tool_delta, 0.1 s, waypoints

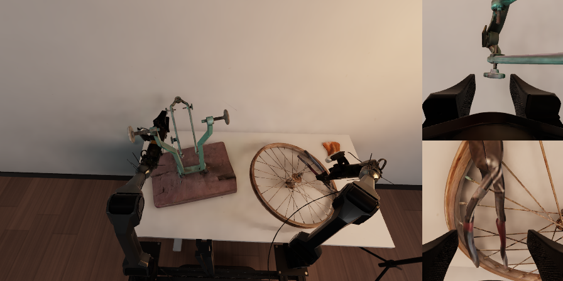R 529 957 457, -33 88 34, -87 -14 -47, 85. L -225 743 648, 19 -17 97, 4 98 17, 44. Camera 1041, -2 82 57, 100 2 0

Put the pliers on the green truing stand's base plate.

R501500513499499500499 L501501508499500500499
